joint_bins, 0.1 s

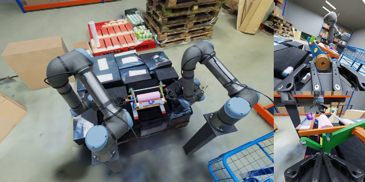R joints -66 -161 -130 54 142 -50, 367 -150 116, 0 86 -50, 100 0 0, 0. L joints -61 -147 -123 -86 28 -207, 387 191 160, 0 -100 -1, -92 0 39, 47. Camera -264 245 1146, 59 -12 -79, -22 -98 -1

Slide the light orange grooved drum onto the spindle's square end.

128 128 128 128 128 128 0 127 128 128 128 127 128 19
